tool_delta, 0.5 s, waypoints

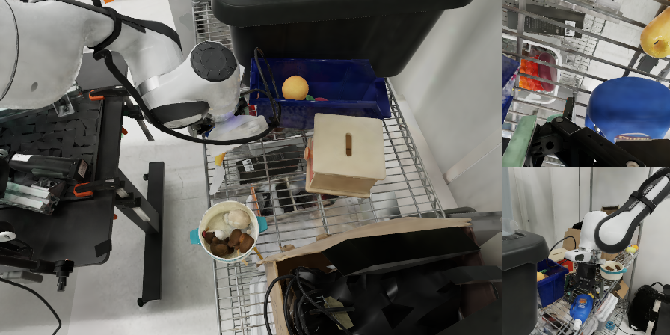R -87 696 470, -8 95 29, -90 6 -44, 88. Camera 713, -1 89 45, 100 1 0

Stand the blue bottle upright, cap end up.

R492506494503555503499
